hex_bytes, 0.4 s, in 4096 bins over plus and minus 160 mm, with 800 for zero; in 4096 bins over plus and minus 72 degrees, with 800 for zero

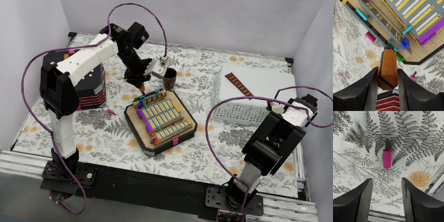R 419 918 479, -3 98 21, 99 0 15, 33. L -92 798 683, 42 91 -4, -27 8 -96, 20. Camera 988, 1 82 57, 100 -1 0

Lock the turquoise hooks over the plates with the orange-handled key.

800800800800800800A067BC7F889C7D47F67EEFFF
